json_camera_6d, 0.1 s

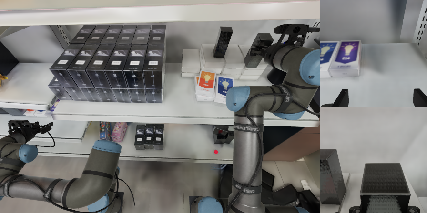R 410 -243 616, 10 -52 85, 99 6 -8, 41. L -700 101 913, 7 -35 93, 100 2 -7, 88. Camera 1187, -3 -61 -80
{"right": {"position": [0.410, -0.243, 0.616], "rotation": [0.006, -0.855, -0.518, 0.995, 0.057, -0.083], "gripper": 0.041}, "left": {"position": [-0.700, 0.101, 0.913], "rotation": [-0.004, -0.936, -0.353, 0.998, 0.021, -0.066], "gripper": 0.088}}

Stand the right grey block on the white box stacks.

{"right": {"position": [0.395, -0.286, 0.647], "rotation": [0.032, -0.854, -0.519, 0.986, 0.113, -0.126], "gripper": 0.001}, "left": {"position": [-0.700, 0.101, 0.912], "rotation": [-0.004, -0.936, -0.353, 0.998, 0.021, -0.066], "gripper": 0.088}}
